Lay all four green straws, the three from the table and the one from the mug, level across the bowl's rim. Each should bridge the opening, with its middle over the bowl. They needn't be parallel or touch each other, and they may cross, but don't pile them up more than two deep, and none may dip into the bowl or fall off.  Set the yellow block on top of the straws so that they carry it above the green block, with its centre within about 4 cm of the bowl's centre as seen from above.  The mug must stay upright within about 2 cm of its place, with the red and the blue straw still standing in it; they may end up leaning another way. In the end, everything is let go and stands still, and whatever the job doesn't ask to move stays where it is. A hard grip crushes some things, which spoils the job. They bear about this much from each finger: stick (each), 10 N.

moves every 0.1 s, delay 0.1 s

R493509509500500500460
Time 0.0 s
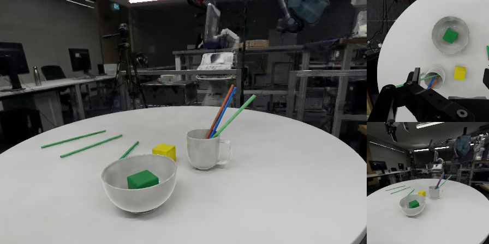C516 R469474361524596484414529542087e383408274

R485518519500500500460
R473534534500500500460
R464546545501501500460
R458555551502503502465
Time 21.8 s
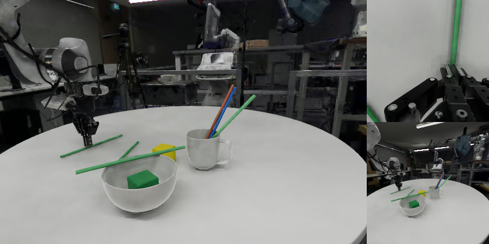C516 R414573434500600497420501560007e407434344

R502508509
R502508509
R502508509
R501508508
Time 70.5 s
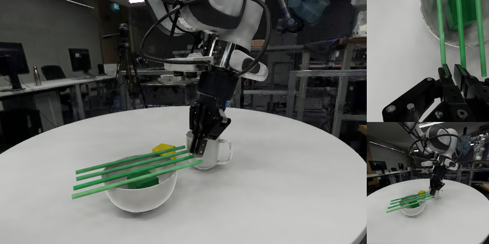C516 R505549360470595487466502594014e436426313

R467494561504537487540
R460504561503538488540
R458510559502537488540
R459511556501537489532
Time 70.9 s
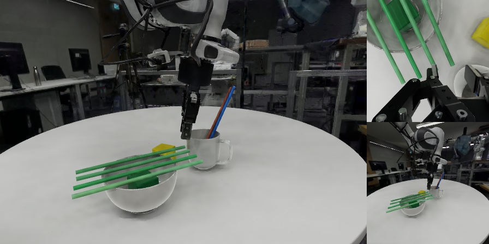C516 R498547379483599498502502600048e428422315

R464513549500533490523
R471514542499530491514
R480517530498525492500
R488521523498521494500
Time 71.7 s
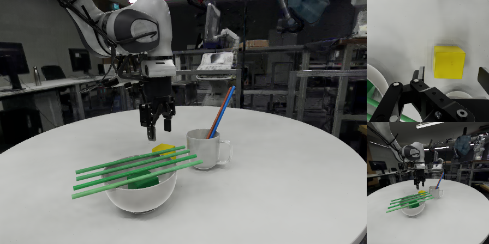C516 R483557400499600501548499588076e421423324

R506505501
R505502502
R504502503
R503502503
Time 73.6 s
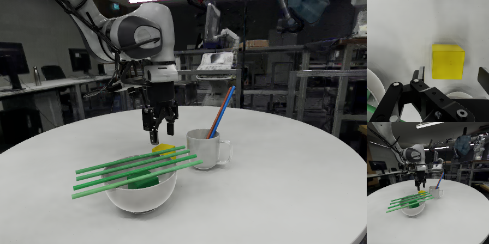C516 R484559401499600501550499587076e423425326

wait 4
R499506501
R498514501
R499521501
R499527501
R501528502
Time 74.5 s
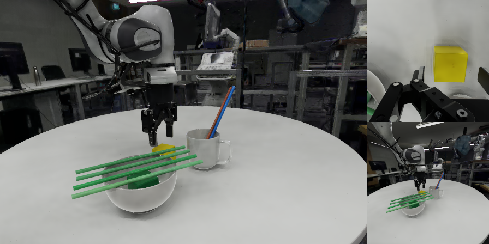C516 R483561400498600500549501587076e423426327

R503527504
R504523505
R504520506
R504514507502500498460
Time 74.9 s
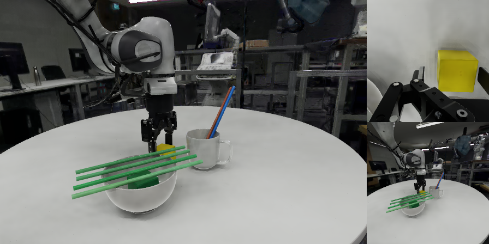C516 R483567399498600499549502587076e425428329

R504510507502500498460
R505507507502500498460
R505506506502500498460
R504507506502500498460
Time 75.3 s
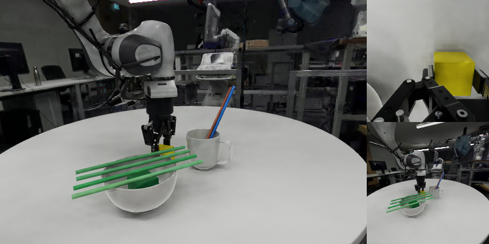C516 R483569400498600499549502587050e426429330

R503507505501500498460
R502507504501500499460
R501506503501500499460
R501506502
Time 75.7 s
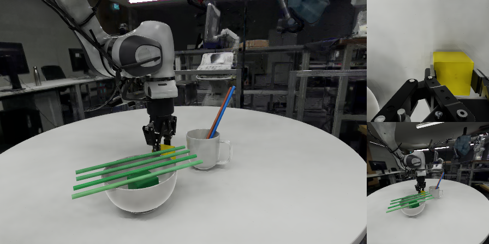C516 R483569400499600500549500587048e426429330

R501506502
R501506502
R500506501
R500506501
R500506501
R500506501
R500506501
R500506501
R500506501
R500500500
R499493500
R498478498
R496463496
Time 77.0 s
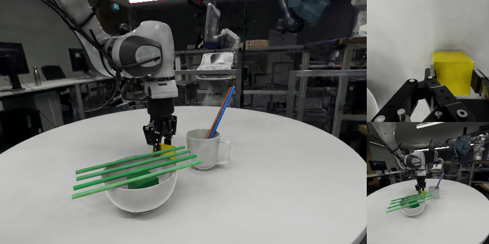C516 R484569401499600501549500587048e425429330

R495449495
R493440492
R492447490
R492458489
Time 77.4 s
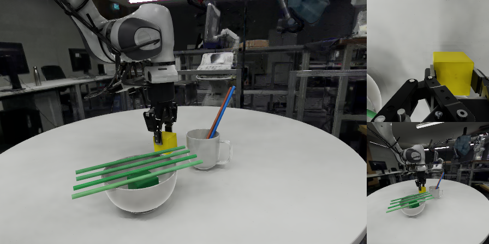C516 R485557403501600503549497587048e423425326

R492475488497501501490
R492487488497501501490
R493494488497501501490
R493496488497500501490
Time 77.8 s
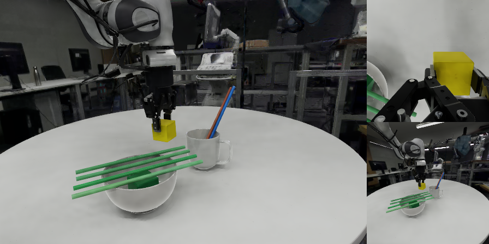C516 R484550403500600503549497587048e420422323

R493495489
R494495489
R495495491
R496495493
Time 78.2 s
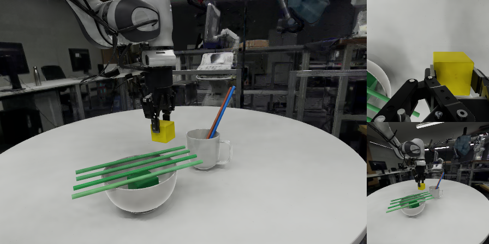C516 R484550401500600501549499587048e420421323

R497496495
R499498497
hold
hold
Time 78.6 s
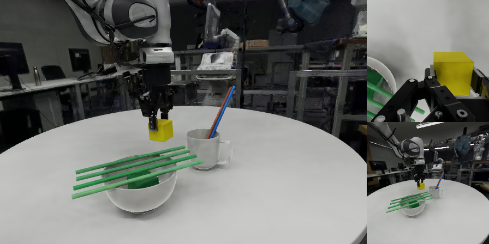C516 R482549400499600500549500587048e418420322

hold
R501501501
R501501502
R501501502
R501501502
R501501502
R501501502
R501501502
R501501502
R501501502
R501501502
R501501502
R501501501
R501493488500504500490
R501486476500508500490
R499479452500515500490
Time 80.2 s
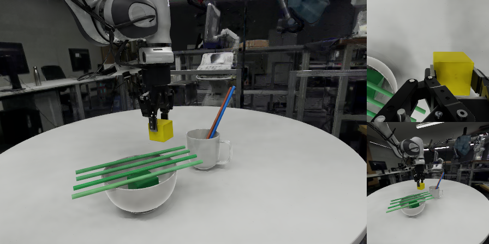C516 R483549399500600500551500586048e418420321

R494472432501520500490
R487471419501524501490
R481472414501525501490
R476479420501524500490
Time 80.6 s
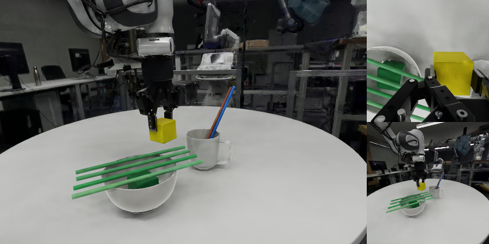C516 R485544383500600499567500574048e414415312

R473485426501523500490
R473493437502521500490
R475499446502519499490
R481508461502514498490
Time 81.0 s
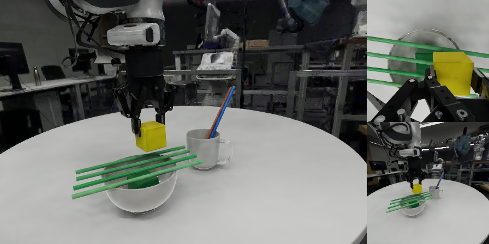C516 R480541363498600498583502556048e406410300

R486515473503510498490
R491516485503505498490
R495515492502503498490
R499509496502502499490
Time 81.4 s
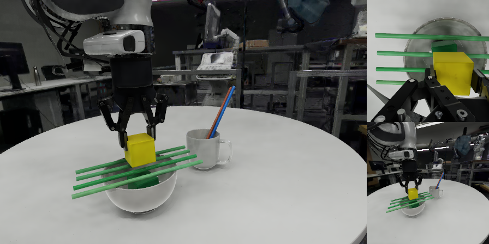C516 R476545355499600499588502548048e404408296

R501505498
R502502499
R502501499
R502500499
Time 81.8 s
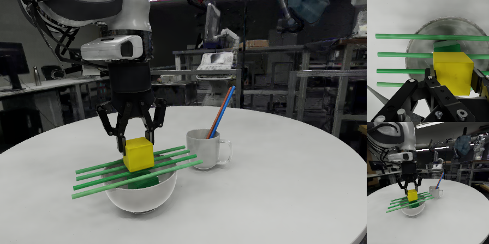C516 R476546354499600499588502547048e404409296

hold
hold
hold
R498499500
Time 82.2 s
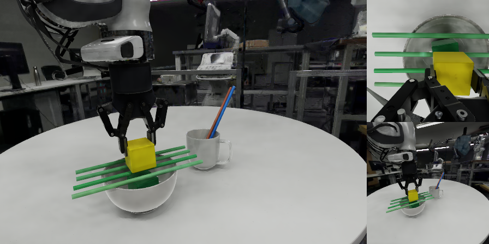C516 R477546354500600500589500546048e404409296

R498499501
R498499501
R498499501
R498499500
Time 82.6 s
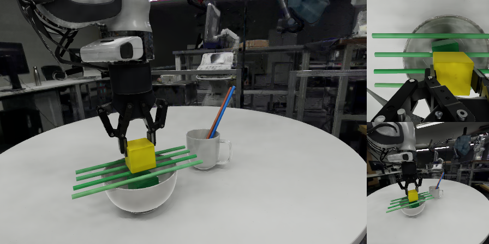C516 R477547354500600500589500546048e404409296

R498499500
hold
hold
hold
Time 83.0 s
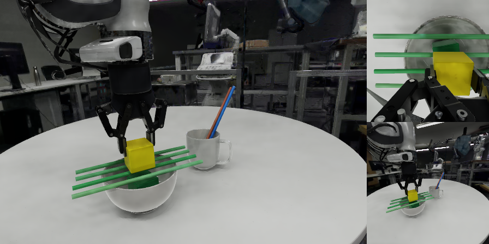C516 R476547354500600501589500546048e404409296

hold
hold
hold
R501499500500500500528
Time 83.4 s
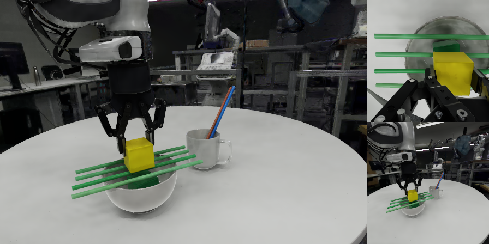C516 R476546354500600501589500546048e404408295

R501499500500500500528
R501499500500500500528
R501500500500500500521
R500500500500500500511
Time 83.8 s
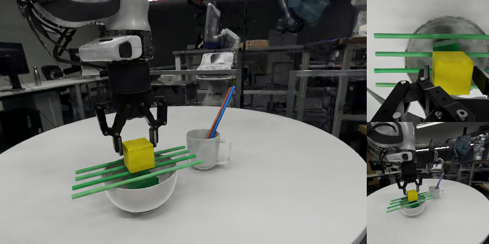C516 R476546354500600501589500546068e403408295

hold
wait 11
R500489500
R500478500
R498456498
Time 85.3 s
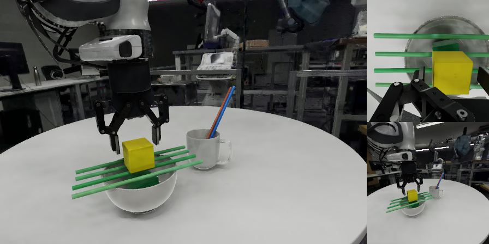C516 R476545354500600501589499546075e402408294

R495437495
R489426490
R484422484
R484434481
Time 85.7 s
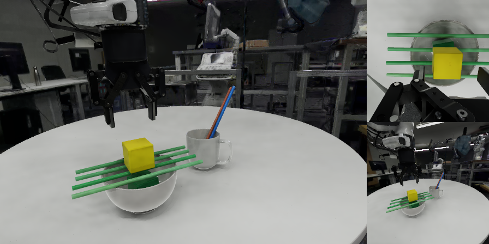C516 R474530354499600503588500547075e395407286

R486447481497501498500
R493468484496501498500
R497484488496502499500
R501496491495502499500
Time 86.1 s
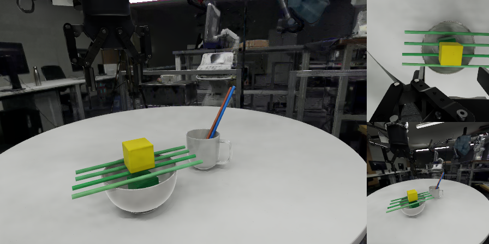C516 R470514351499600505588498548075e384408275

R502501492495502499500
R503502492495502499500
R503501492495502499500
R503501494496502500500
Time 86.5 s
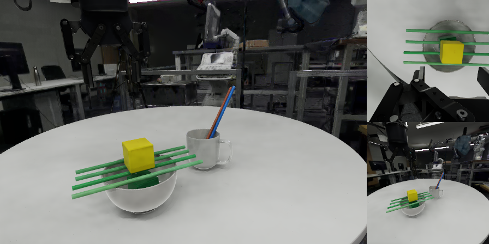C516 R470514350500600504588498548075e383408274

R502500497497502500500
R502500499
R502499501
R502499502
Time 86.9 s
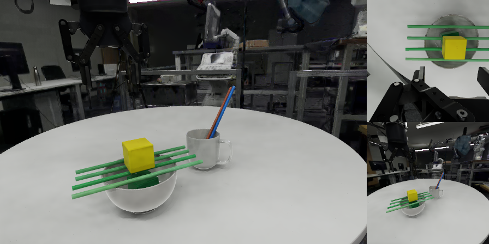C516 R470514349500600501589499546075e383408274

R502499502
R502499502
hold
hold
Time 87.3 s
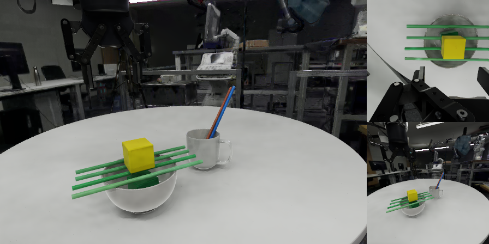C516 R470514349500600500589500546075e384408275

hold
hold
hold
hold
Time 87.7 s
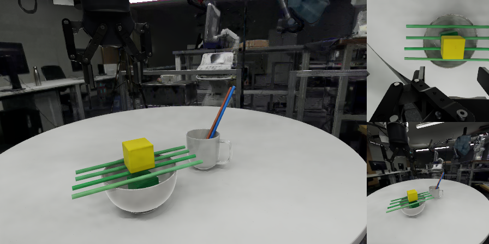C516 R471514349500600500589500546075e384408275

hold
hold
hold
hold
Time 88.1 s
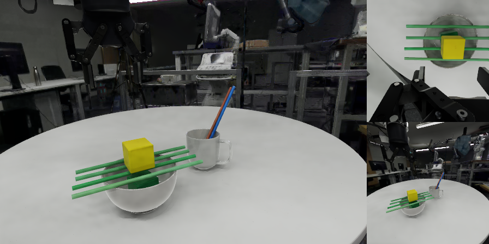C516 R471514349500600500589500546075e384408275

hold
hold
hold
hold
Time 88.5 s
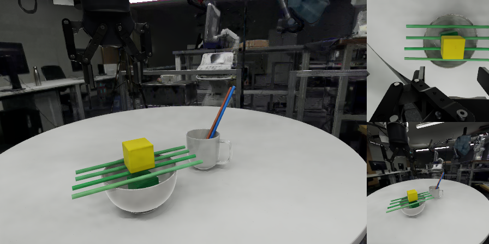C516 R471514349500600500589500546075e384408275

done
